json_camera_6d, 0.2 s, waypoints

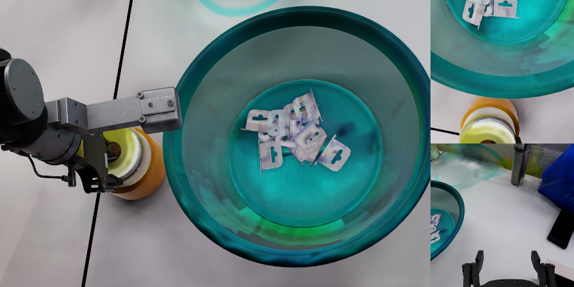R 374 -34 417, -5 -54 84, 92 -36 -18, 70. L -145 36 731, 24 28 93, 15 93 -33, 28. Camera 724, -28 -31 -91
{"right": {"position": [0.374, -0.034, 0.417], "rotation": [-0.399, -0.763, -0.508, 0.915, -0.362, -0.175], "gripper": 0.070}, "left": {"position": [-0.145, 0.036, 0.731], "rotation": [0.958, -0.220, -0.183, 0.152, 0.933, -0.326], "gripper": 0.028}}

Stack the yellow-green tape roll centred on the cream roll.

{"right": {"position": [0.374, -0.034, 0.417], "rotation": [-0.399, -0.763, -0.508, 0.915, -0.362, -0.175], "gripper": 0.070}, "left": {"position": [-0.146, 0.035, 0.733], "rotation": [0.958, -0.223, -0.182, 0.156, 0.934, -0.322], "gripper": 0.000}}
